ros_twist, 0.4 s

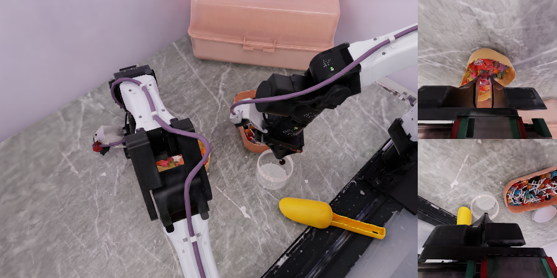R 194 -55 97, 26 23 -94, 65 -76 0, 2. L 417 117 34, 4 9 -99, 92 -40 0, 26. Camera -4 345 742, 42 -40 -81, -68 -73 0

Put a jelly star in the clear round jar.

right_twist: {linear: {x: 0.001, y: 0.003, z: -0.073}, angular: {x: -0.01, y: 0.00, z: -0.01}}
right_gripper: {position: 0.000}
left_twist: {linear: {x: 0.000, y: 0.000, z: 0.000}, angular: {x: 0.00, y: 0.00, z: 0.00}}
left_gripper: {position: 0.026}
